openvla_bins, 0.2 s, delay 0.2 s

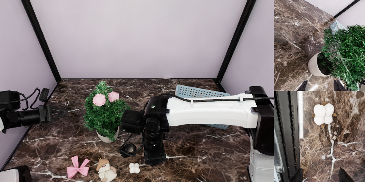R 56 243 574, 2 76 65, -10 -64 76, 55. L -311 94 656, 77 -5 63, 59 -32 -74, 35. Camera 668, -1 -76 -65

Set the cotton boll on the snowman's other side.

done
